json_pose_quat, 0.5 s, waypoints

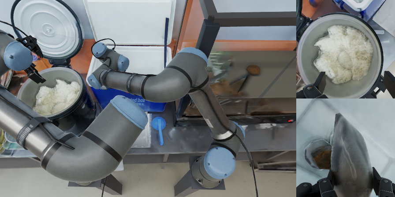R 583 178 247, 24 -22 -95, 57 -76 32, 55. L 328 481 554, 26 0 -97, -74 -64 -20, 87. Camera -181 -18 1159, 54 2 -84, 2 -100 -1
{"right": {"position": [0.583, 0.178, 0.247], "rotation": [0.143, 0.935, 0.315, 0.081], "gripper": 0.055}, "left": {"position": [0.328, 0.481, 0.554], "rotation": [0.054, -0.898, 0.420, -0.120], "gripper": 0.087}}

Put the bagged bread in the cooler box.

{"right": {"position": [0.578, 0.177, 0.143], "rotation": [0.143, 0.956, 0.253, 0.049], "gripper": 0.054}, "left": {"rotation": [0.053, -0.898, 0.420, -0.120]}}
